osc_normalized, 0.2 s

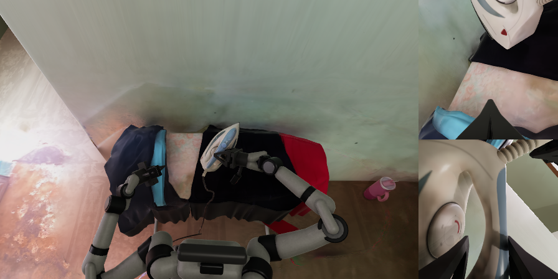R 420 -17 198, 31 90 -30, -60 43 67, 37. L 368 215 157, 62 -68 -39, -76 -41 -50, 0. Camera -91 22 1146, 52 0 -85, 5 -100 3

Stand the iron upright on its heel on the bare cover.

[-0.037, 0.122, -0.006, -0.095, -0.191, 0.080, 1.00, 0.000, 0.000, 0.000, 0.000, 0.000, 0.000, 1.00]
